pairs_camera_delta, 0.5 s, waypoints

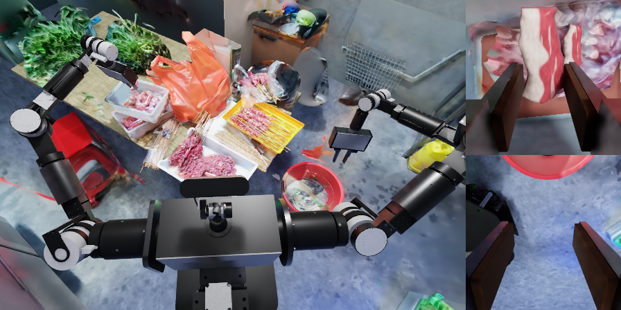R 476 22 1098, -3 71 70, 99 11 -6, 36. L -465 -319 1143, 14 25 96, 90 37 -23, 24. Camera 1048, 0 -51 -86

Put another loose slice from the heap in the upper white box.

R: position x=+0 y=+0 z=+0 grip=+1 | L: position x=+2 y=+10 z=+22 rotation rx=-2.3 ry=-1.1 rz=+0.7 grip=-4
